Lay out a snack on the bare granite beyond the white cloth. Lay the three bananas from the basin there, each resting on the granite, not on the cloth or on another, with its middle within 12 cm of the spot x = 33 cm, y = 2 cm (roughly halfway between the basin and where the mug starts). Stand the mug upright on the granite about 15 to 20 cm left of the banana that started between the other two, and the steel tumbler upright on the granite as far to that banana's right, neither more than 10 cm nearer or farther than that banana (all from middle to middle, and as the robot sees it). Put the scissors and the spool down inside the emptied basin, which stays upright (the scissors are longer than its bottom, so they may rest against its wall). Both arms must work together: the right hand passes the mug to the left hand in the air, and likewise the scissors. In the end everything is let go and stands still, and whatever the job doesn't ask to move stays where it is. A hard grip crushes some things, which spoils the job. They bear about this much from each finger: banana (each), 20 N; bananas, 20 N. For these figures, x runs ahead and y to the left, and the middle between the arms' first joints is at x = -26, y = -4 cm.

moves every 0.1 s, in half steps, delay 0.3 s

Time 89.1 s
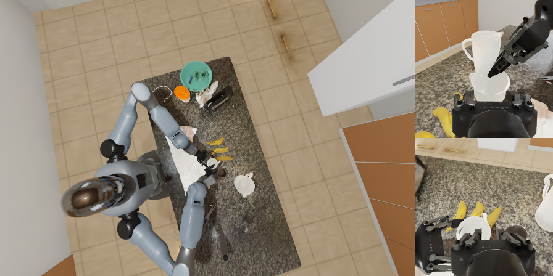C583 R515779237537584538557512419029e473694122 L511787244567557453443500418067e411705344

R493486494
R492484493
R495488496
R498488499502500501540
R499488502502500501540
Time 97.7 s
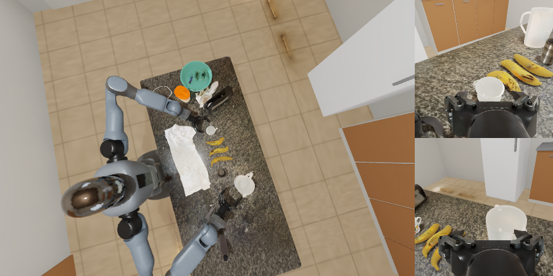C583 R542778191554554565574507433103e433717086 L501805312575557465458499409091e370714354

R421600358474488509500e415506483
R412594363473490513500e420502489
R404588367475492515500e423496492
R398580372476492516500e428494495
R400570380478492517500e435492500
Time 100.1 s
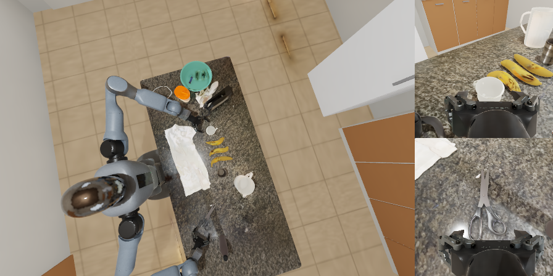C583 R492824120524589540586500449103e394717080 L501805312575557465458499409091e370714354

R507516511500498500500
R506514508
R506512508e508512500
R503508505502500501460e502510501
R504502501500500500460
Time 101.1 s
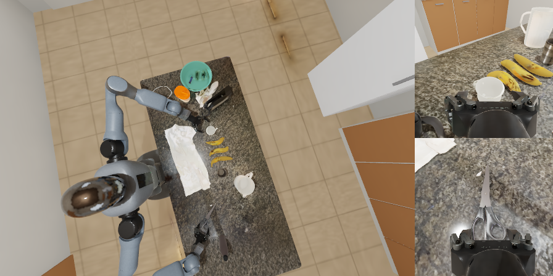C583 R493830124523589541587500451074e399719079 L501805312575557465458499409091e370714354

R502488501
R500476500
R502468501
R503468503
R503480503
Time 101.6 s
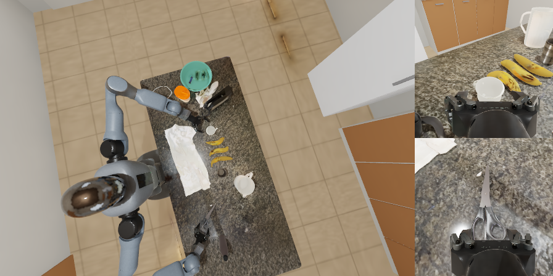C583 R493829123522589540587501450074e398719079 L501805312575557465458499409091e370714354

R503492503
hold
hold
R505496512502498499490e504500499
R520488546504492499490e528502498
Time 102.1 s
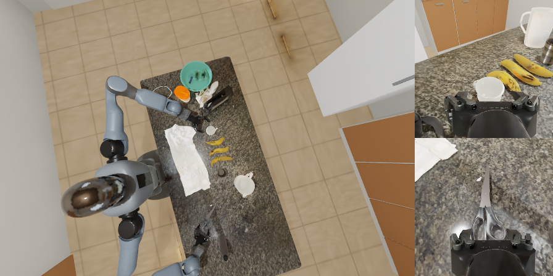C583 R494825124523589540587500451074e398719079 L501805312575557465458499409091e370714354

R538478595507482498490e561506499
R549468642510470495490e591506502
R548458675512462495490e614502509
R539448697511458497490e634496521
R522440713509454497490e642488534
R497438718509450497490e646482550
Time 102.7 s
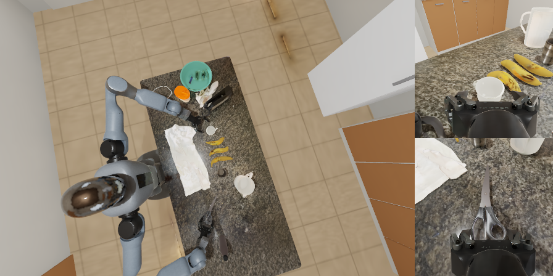C583 R503819150516585550595501467074e414719081 L501805312575557465458499409091e370714354

R473436711507450498490e642470563
R454436695503450497490e633460577
R435444675499452498490e619456585
R425456647496456499490e601454587
R422464621496462499490e583456585
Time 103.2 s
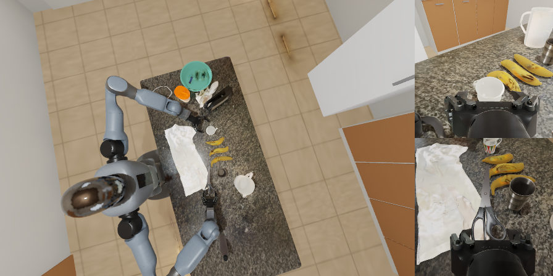C583 R501803203495581558600500510074e448714094 L501805312575557465458499409091e370714354

R429476590494470498490e561460575
R444484561494478498490e542470556
R465490533496486501490e525482537
R486496512499494502490e508492515
R499498504
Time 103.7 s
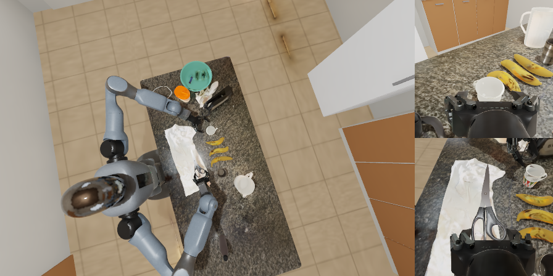C583 R484795232479584550592500540074e468704111 L501805312575557465458499409091e370714354

hold
hold
hold
L500482465500510500500e508494500
L494442373501534504500e530474498
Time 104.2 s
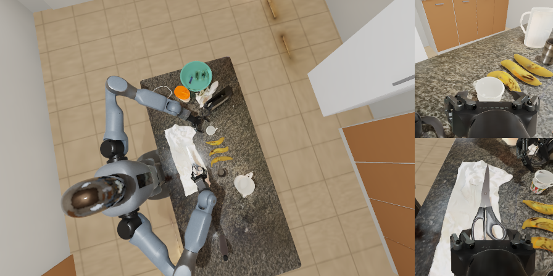C583 R482795233477584549591501542074e471702115 L501805312575557465458499409091e372712354

L466398277503560511500e552448493
L420376236510576516500e563424485
L370392263518578518500e554412479
L355428327522566517500e538418476
L393462405517540511500e520444481
L454484465509516505500e507476492
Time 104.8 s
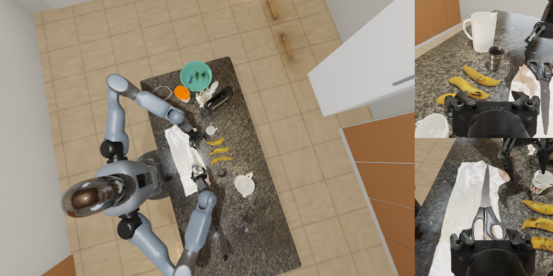C583 R482795233477584549591501542074e471702115 L486785263542568440420497440091e380702352

L489498495
hold
hold
hold
L502508494500500500464
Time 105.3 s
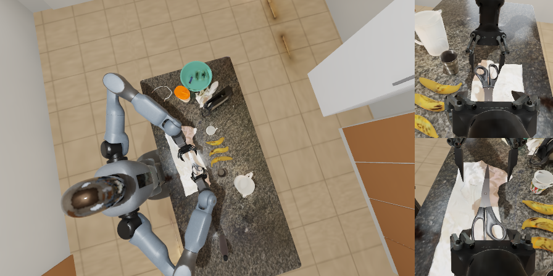C583 R482795233477584549591501542074e471702115 L473780252527575440411496455091e385693349

L505516489500500500464
L506520485500500500473
L508520486500498500491
L508520486e529484488
L508520486e531482486
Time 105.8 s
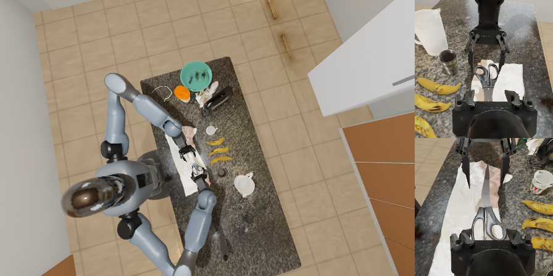C583 R482795233477584549591501542074e471702115 L473783250527575440411497455057e388692348

Re499488504 L507520490
Re501486504 L509520490
L508522488
L510520486
L510520486
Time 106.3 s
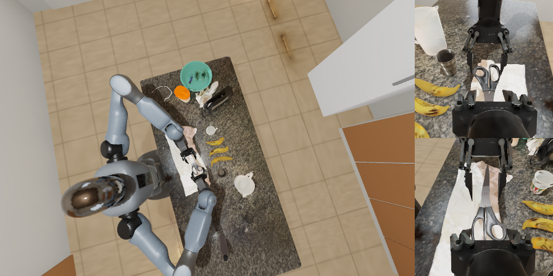C583 R482794233477584549591501542074e471701115 L475788246528575440411497455056e394691346

L510520488
L507516490
L507512492
L506506495501498498460
L504502499501498498460
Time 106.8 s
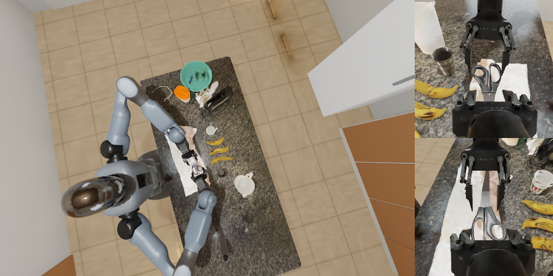C583 R482795233477584549591501542074e471701116 L476793243527575440411496455056e400691345

L501500498500500500460
L501500498500500500464
L501500498500500500464
L500498500500500500464
R498500499500500500526
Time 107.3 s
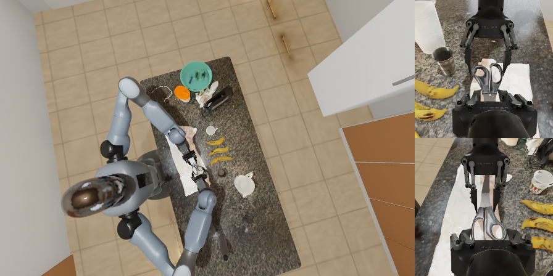C583 R482795233477584549591500542074e471701116 L477794242528575441411497454037e402692344

R498500499500500500526
R500500500500500500523
R500500500500500500509
hold
hold
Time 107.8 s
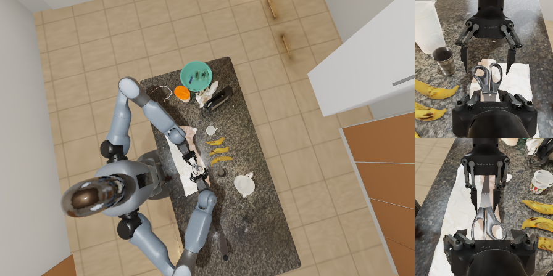C583 R482795233477584549591500542098e471701116 L477794242528575441411497454037e402692344

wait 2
R502490494
R503482489
R508478488e488482492
R507482490e491482495
R505486491
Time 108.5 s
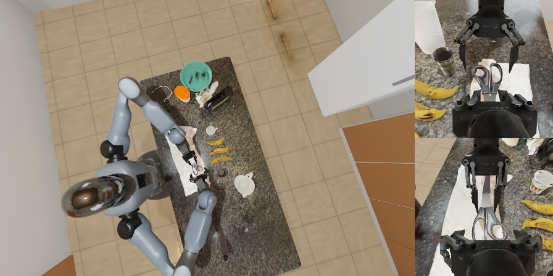C583 R482793232476584549591501542100e470700115 L477793242528575441411497454037e402692344

R504492495
R504494495
R504494493
R504492493
R504492493
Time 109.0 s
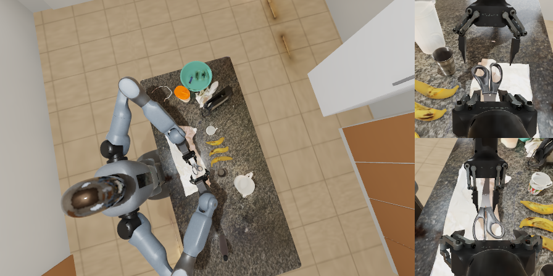C583 R483789231477584549591500542100e468698114 L477793242528575441411497454037e402692344

R506492493
R506494495
R505498497
R505500497
R505500497
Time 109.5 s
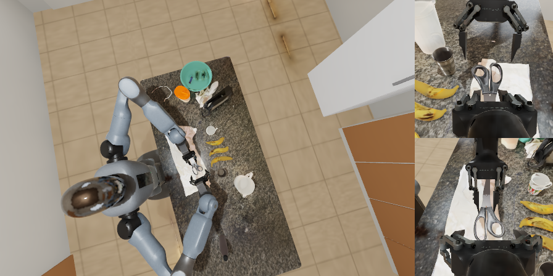C583 R483787229476584549591501542100e467697113 L477793242528575441411497454037e402692344

R505500497
hold
hold
hold
hold
L514500508500496500490e500502500
